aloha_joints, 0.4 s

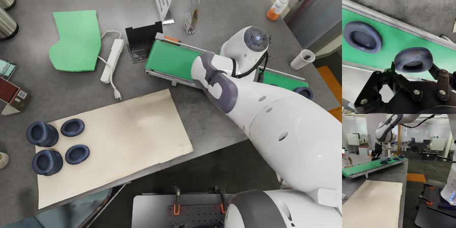R joints 2 25 -6 -106 11 152 -16, 728 -41 162, 35 2 -94, -7 100 0, 77. Camera 291 202 818, 32 -9 -94, -1 -100 9
[0.035, 0.445, -0.103, -1.854, 0.192, 2.659, -0.287, 0.87]

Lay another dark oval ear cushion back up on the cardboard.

[0.102, 0.398, -0.131, -1.807, 0.092, 2.334, -0.206, 0.43]
